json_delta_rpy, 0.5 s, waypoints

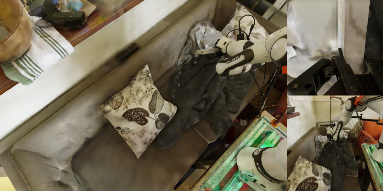R 550 -500 194, 52 -35 -78, -71 33 -62, 27. Camera 322 371 1122, 29 -26 -92, -66 -75 0

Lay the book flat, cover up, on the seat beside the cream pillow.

{"arm": {"position": {"x": 11.3, "y": 2.5, "z": 123.9}, "rotation": {"roll": 18.9, "pitch": 26.5, "yaw": 0.9}, "grip": 0.00}}
